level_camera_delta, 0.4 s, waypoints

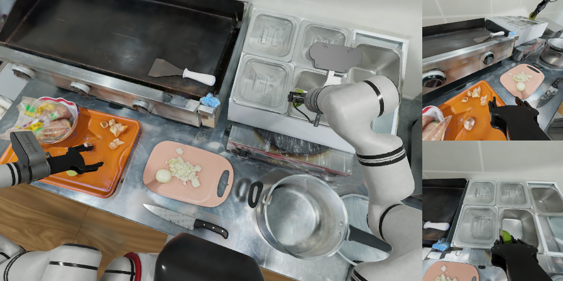R 251 567 344, 9 84 53, 98 1 -19, 25. L -384 722 221, 53 72 44, 61 3 -79, 61. Camera 901, 0 93 36, 100 0 0

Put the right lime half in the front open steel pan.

R581553532501520484494 L389538478476468517501
